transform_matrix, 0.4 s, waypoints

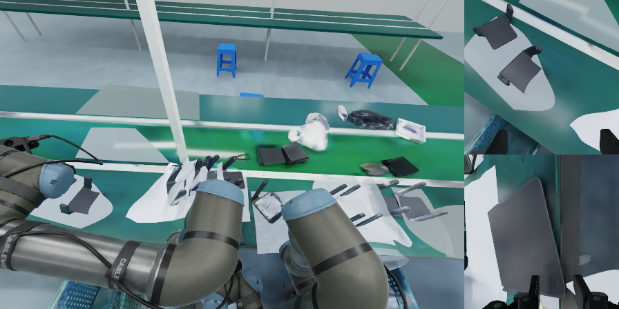R 211 97 11, 76 0 -65, -65 0 -76, 36. L 264 641 431, 40 27 -88, 54 -84 -1, 87. Camera -75 58 982, 67 1 -74, 4 -100 3
right matrix: -0.002 -0.654 0.757 0.211 -1.000 -0.002 -0.004 0.097 0.004 -0.757 -0.654 0.011; gripper: 0.036
left matrix: 0.740 0.539 0.401 0.264 0.467 -0.842 0.270 0.641 0.484 -0.012 -0.875 0.431; gripper: 0.087

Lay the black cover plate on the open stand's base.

right matrix: -0.002 -0.646 0.763 0.217 -1.000 -0.001 -0.004 0.097 0.003 -0.763 -0.646 0.004
left matrix: 0.740 0.539 0.402 0.264 0.467 -0.842 0.270 0.640 0.484 -0.012 -0.875 0.431
